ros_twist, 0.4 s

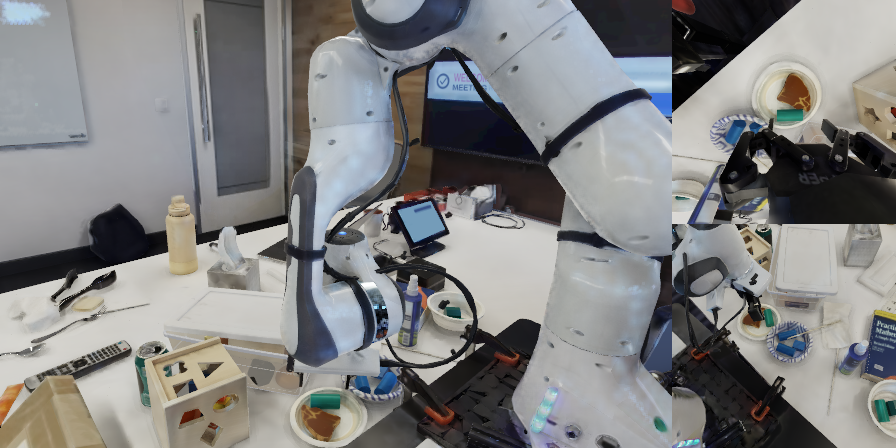R 374 125 78, 19 -8 -98, 65 76 6, 83. Camera -105 556 632, 69 -65 -33, -68 -74 3

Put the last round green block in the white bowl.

twist: {linear: {x: 0.007, y: -0.012, z: -0.024}, angular: {x: 0.00, y: 0.00, z: 0.00}}
gripper: {position: 0.083}
